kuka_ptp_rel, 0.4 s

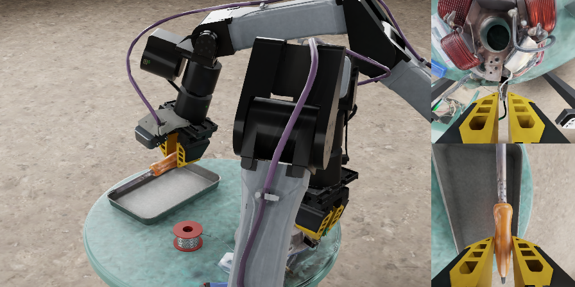R joints 28 141 127 -60 -5 -63, 474 -61 49, 21 20 -96, 98 1 21, 23. L joints -66 126 104 -71 2 -64, 162 -47 52, -6 4 -100, -3 -100 -4, 9. Camera -286 662 642, 60 -65 -48, -74 -68 0

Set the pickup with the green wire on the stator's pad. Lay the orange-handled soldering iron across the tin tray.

R: PTP_REL {A1 0.04, A2 0.36, A3 -1.62, A4 2.33, A5 -0.04, A6 0.10}
R: GRIP(11.0)
L: PTP_REL {A1 0.80, A2 -0.81, A3 -1.13, A4 0.18, A5 0.21, A6 1.67}
L: GRIP(0.0)
